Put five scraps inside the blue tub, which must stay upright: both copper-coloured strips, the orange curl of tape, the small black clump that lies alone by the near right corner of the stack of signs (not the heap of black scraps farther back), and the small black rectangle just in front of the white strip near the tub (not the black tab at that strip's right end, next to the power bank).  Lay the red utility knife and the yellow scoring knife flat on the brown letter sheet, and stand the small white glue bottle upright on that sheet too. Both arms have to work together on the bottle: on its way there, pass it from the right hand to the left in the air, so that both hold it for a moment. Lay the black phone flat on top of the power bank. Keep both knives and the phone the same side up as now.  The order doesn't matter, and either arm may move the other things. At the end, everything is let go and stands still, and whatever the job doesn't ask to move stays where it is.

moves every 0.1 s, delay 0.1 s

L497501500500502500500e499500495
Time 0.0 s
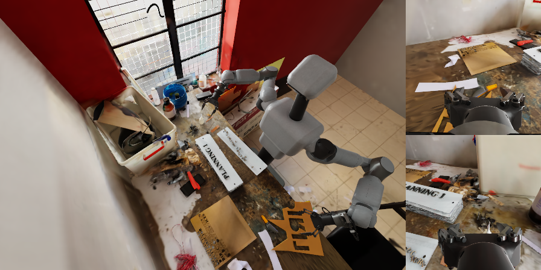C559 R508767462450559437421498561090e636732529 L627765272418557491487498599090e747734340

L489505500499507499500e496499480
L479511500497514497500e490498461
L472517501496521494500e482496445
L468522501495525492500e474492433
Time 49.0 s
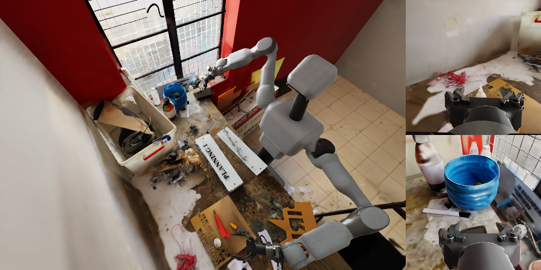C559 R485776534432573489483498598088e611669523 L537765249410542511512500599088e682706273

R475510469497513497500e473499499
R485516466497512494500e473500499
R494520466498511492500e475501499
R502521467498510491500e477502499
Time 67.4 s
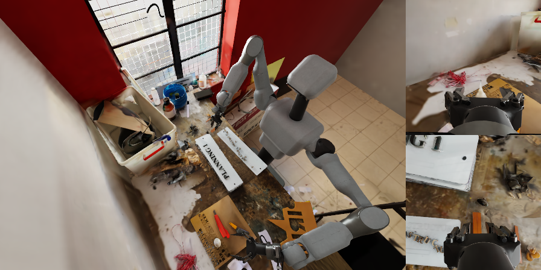C559 R524797446483597484431500572038e576646492 L537765249410542511512500599088e682706273

R498510497
R499508497e489503496
R500506498e492501496
R500503500500500500462
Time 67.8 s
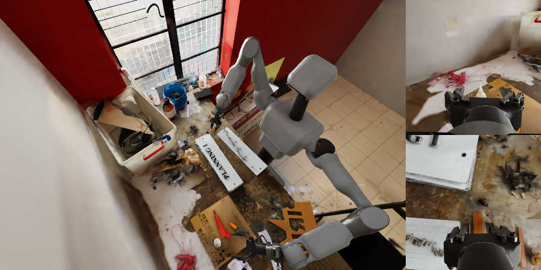C559 R524800445483597484431500572038e572647491 L537765249410542511512500599088e682706273

R499501499500500500462
R499500499500500500474
R499500499500500500480
R499500499500500500480
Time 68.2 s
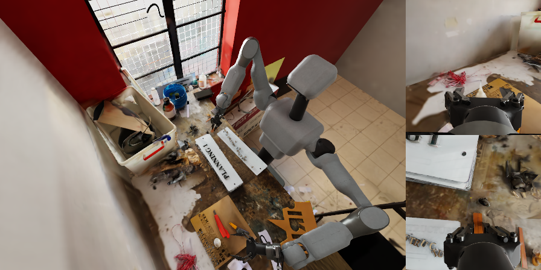C559 R524800445483597484431500572021e572647491 L537765249410542511512500599088e682706273

R500500500500500500480
R500494500
R500488500
R499484500
R499484500
R500484501
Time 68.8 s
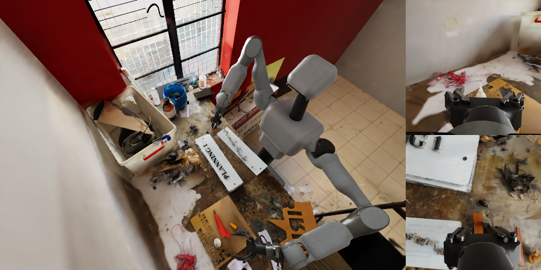C559 R524796445483597484431500572021e576645490 L537765249410542511512500599088e682706273

R500484501e516487487
R499484501e516486484
R498487502
R499492501
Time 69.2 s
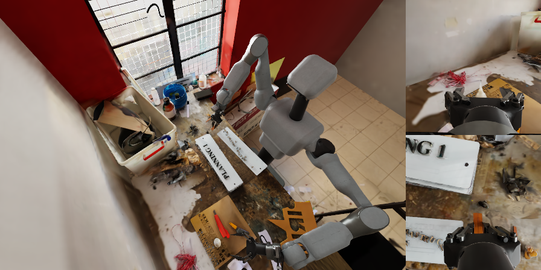C559 R524790445484597484431500572021e581641486 L537765249410542511512500599088e682706273

R499497500
hold
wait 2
R496498502e500500500
R482496507499504501490e498501501
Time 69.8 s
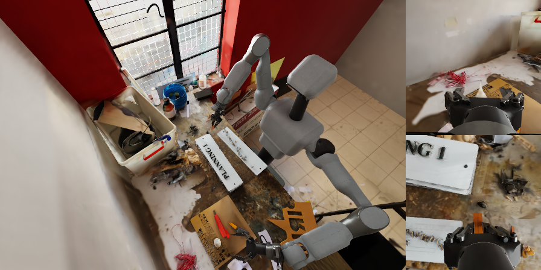C559 R523789445483597484431500572021e582640486 L537765249410542511512500599088e682706273

R463492515498508502490e494503502
R447488525498511503490e491505503
R434484535498514505490e489506504
R426479544497517506490e487508505
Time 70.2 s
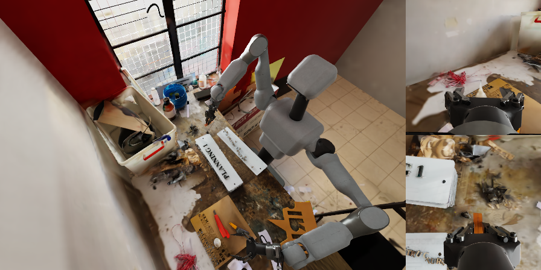C559 R504784453476596484442499581021e579642487 L537765249410542511512500599088e682706273

R422475554496518506490e486509506
R420471563496518507490e485510506
R424467570497518508490e485510506
R429464574498518509490e486510506
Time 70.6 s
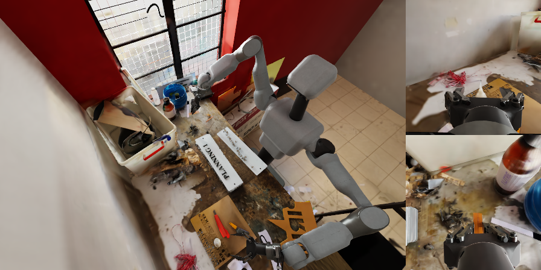C559 R473772476464592485464501593021e574645489 L537765249410542511512500599088e682706273

R437462574498516509490e486510506
R447463570498514509490e487510506
R457465565499512508490e489509505
R467470554500510507490e491508504
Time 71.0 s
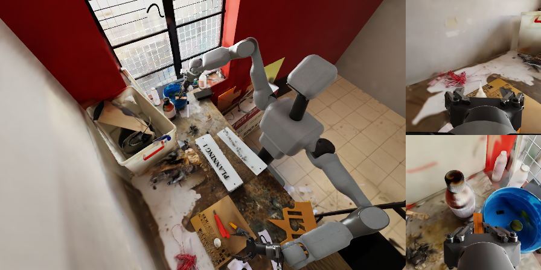C559 R450756503450586491483501599021e570649491 L537765249410542511512500599088e682706273

R477476542500508505490e493506503
R488487525500504503490e495504502
R495496512e498502501
R500501503
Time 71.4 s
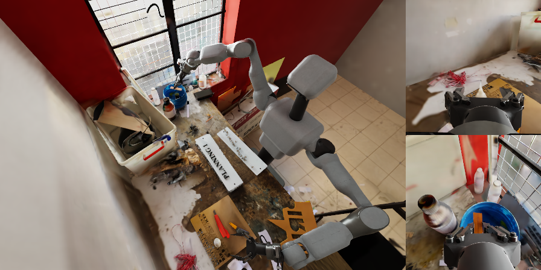C559 R444749514445583495490500599021e567650492 L537765249410542511512500599088e682706273

hold
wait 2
R495509498500499498490e492506501
R485533491501497495490e475521505
R476562487501495493490e458540511
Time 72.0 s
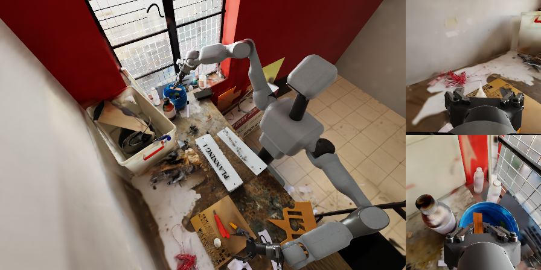C559 R442752514446584495489499599021e564653493 L537765249410542511512500599088e682706273

R477585492501496491490e452557517
R485592506500499490490e458565520
R494581516499502491490e470560520
R501555518499504494490e484542514
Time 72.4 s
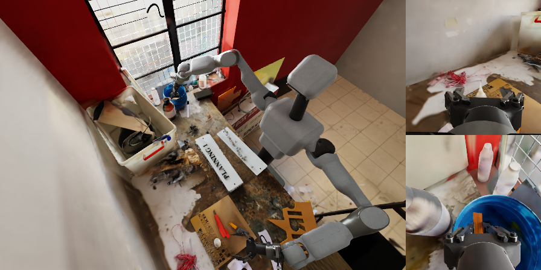C559 R434785514458590494484499599021e549673498 L537765249410542511512500599088e682706273

R502525510500503498490e495518507
R500507503
hold
hold
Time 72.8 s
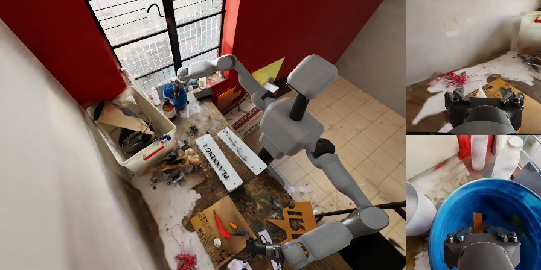C559 R435791517459591495487499599021e546680501 L537765249410542511512500599088e682706273

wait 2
R500499500500500500515
R500499500500500500515
R500498500500500500513
R500498501e492490483
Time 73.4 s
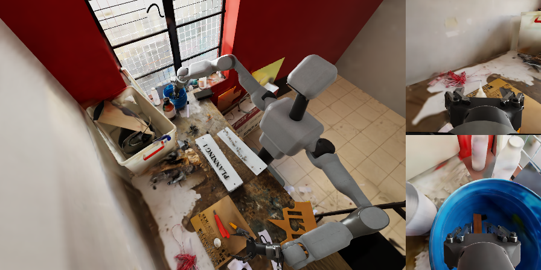C559 R435791517459591495487499599034e546680500 L537765249410542511512500599088e682706273

R500498500e492490483
R502499505
R501500502
hold
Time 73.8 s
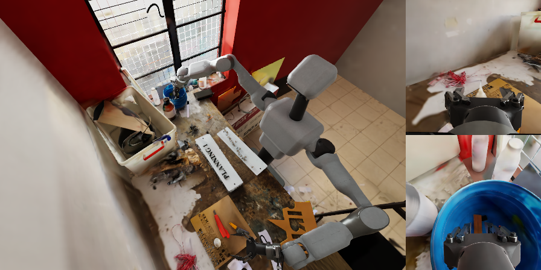C559 R434791517459591495487499599034e544678497 L537765249410542511512500599088e682706273

hold
hold
hold
hold
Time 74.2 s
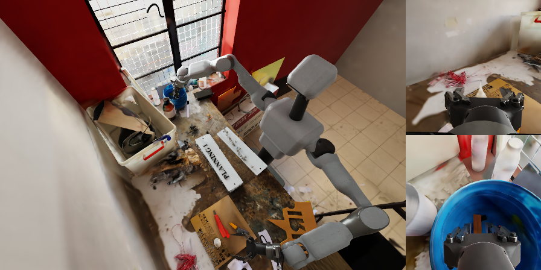C559 R435791517459591495487499599034e545678497 L537765249410542511512500599088e682706273

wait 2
R500495498500499501500e502496500
R500481492500498502500e508486500
R501462486499498504500e517474499
R504445485500498507500e528462499
R511435490500499508500e539457502
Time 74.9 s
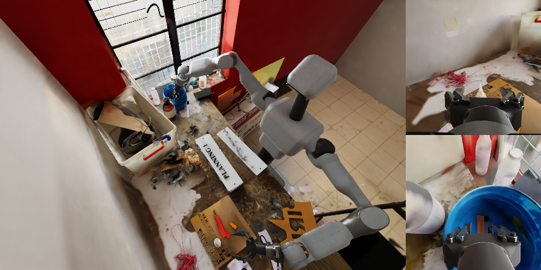C559 R436779513455589494485499599034e551669497 L537765249410542511512500599088e682706273

R519433495499500508500e547457504
R524436502499502509500e552462506
R527446507499503508500e551470508
R525460507498503506500e544479508
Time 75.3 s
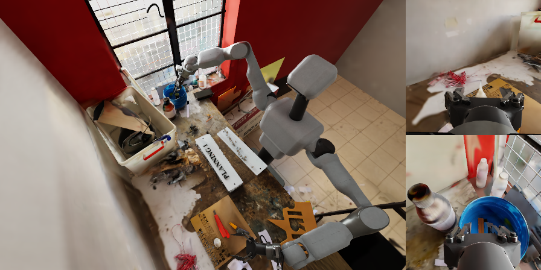C559 R445756513447584495487498599034e567656498 L537765249410542511512500599088e682706273

R516475505498502504500e529488505
R507489502e513495502
R501496500
hold
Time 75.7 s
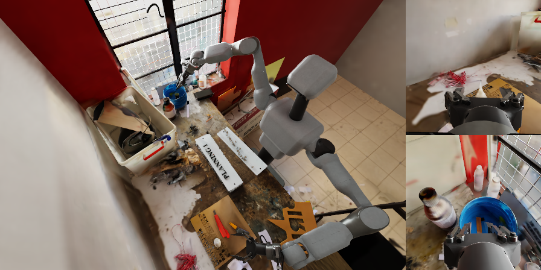C559 R450750515444583494489499599034e576652500 L537765249410542511512500599088e682706273

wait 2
R503503496501498500500e502499500
R514514486503495497500e503497498
R530530473504490493500e505495496
R544541462505485491500e507492494
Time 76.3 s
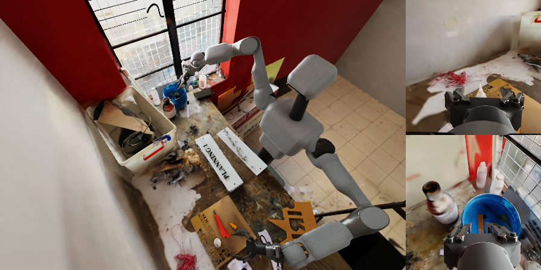C559 R455755510448585493481496598034e577650499 L537765249410542511512500599088e682706273

R558548454506482489500e509491493
R571551448506479488500e511490492
R579550445505477487500e512489492
R584545447504478487500e512490491
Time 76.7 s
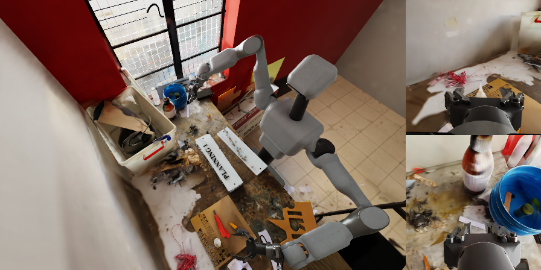C559 R477773493462592489457493590034e580647496 L537765249410542511512500599088e682706273

R582538451503479489500e512490491
R575530459501481491500e511492492
R560521469500486492500e508494494
R538511482500492495500e505496497
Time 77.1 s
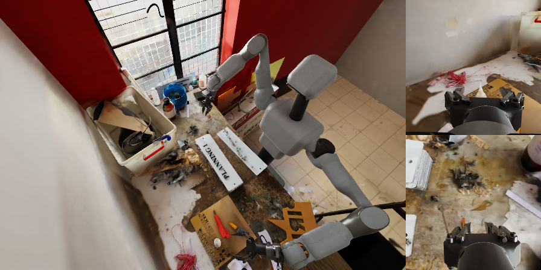C559 R511789473482597484431499572034e584644493 L537765249410542511512500599088e682706273

R515504492500496499500e503498499
R503500498
hold
hold
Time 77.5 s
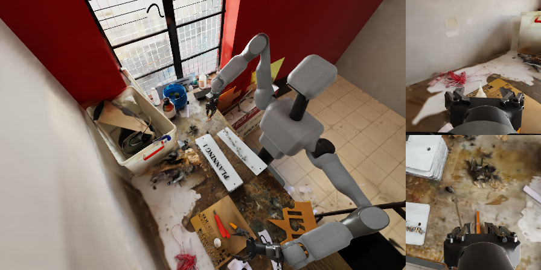C559 R515789471484597483429500570034e584643493 L537765249410542511512500599088e682706273

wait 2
R498506499500501500493
R497512498500501500493
R499516497500501499495
R498516497
R498516496
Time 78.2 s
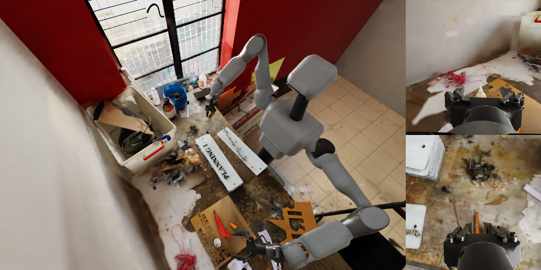C559 R514794471483597484430499571029e581645494 L537765249410542511512500599088e682706273

R498513496500501500500
R499511497
R499511497
R500509497
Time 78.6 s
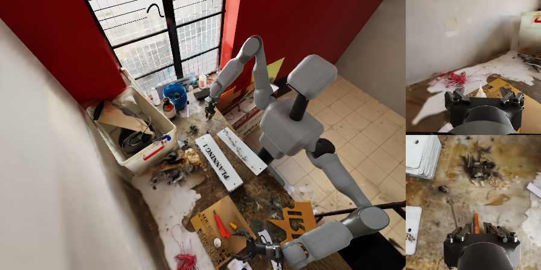C559 R513798470483597485430499572029e577648496 L537765249410542511512500599088e682706273

R499506498
R499503499499500500472
R499501499499500500472
R500501500500500499483
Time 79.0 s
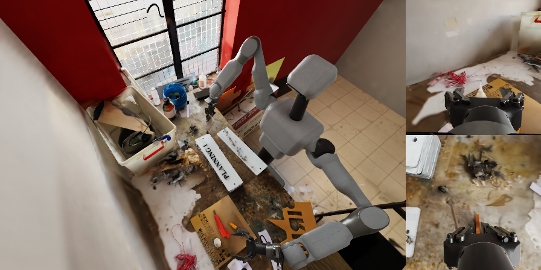C559 R513800470483597484430500572012e576649496 L537765249410542511512500599088e682706273

R500501500500500500494
R500501499500500500494
R501500499500500500494
R501494500
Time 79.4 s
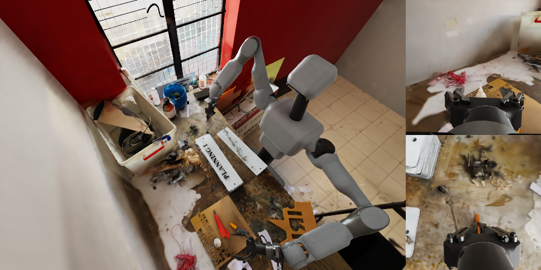C559 R512800470483597484430500572007e576649496 L537765249410542511512500599088e682706273

R501488500
R499484501
R498484501
R498484501
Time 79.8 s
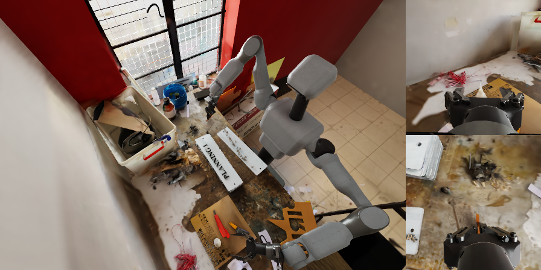C559 R513796470484597484430500572007e579647495 L537765249410542511512500599088e682706273

R499483500
R498483500
R498486500
R498492500
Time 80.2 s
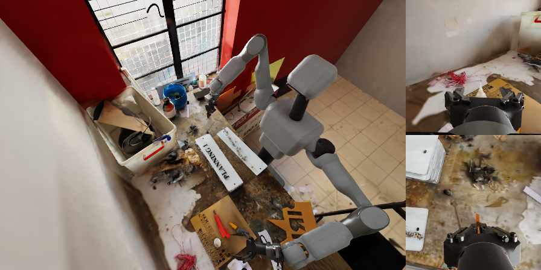C559 R513790470484597484430500572007e582644493 L537765249410542511512500599088e682706273

R499497501e500497494
Re498498495
hold
hold
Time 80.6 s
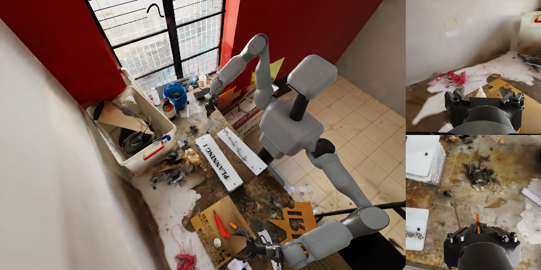C559 R513789470483597484430500572007e583643492 L537765249410542511512500599088e682706273

hold
R496499502e498500499
R485496508500502500494e494501499
R469491517500504501494e489503499
R455486524500506502494e485505500
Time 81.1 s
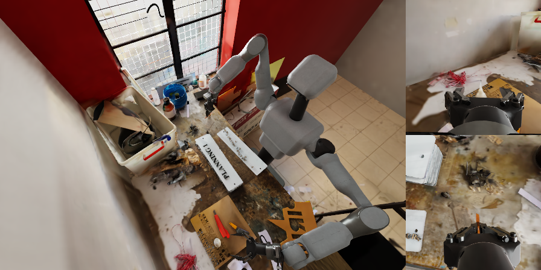C559 R509788472483597484432500573007e582643491 L537765249410542511512500599088e682706273

R444481530500507503494e482507500
R437476533499508503494e479509501
R433471536498509504494e477511501
R432468538498509505494e477512500
